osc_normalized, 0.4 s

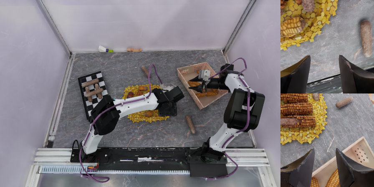R 362 -244 149, 28 91 -30, 93 -19 31, 37. L 208 -122 80, 27 -26 -93, -9 -96 25, 46. Camera -153 0 959, 49 4 -87, 1 -100 -4

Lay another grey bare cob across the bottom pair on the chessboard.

[0.000, 0.000, 0.000, 0.000, 0.000, 0.000, 0.09, -0.111, -0.306, -0.058, -0.062, 0.016, 0.184, -0.11]
